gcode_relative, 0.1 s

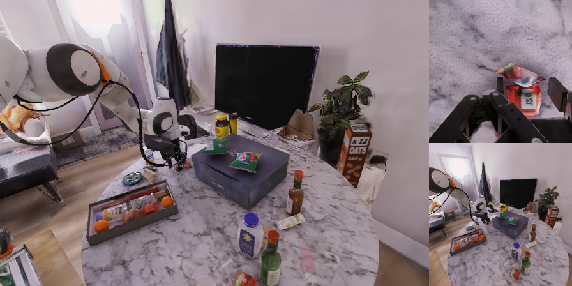R 651 287 14, -1 1 -100, -25 97 1, 55. Camera 150 -427 588, 66 59 -47, 64 -76 -6

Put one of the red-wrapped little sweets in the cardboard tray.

G91 G1 X-0.4 Y0.0 Z-0.6 A0.0 B0.0 C0.0 S54.8
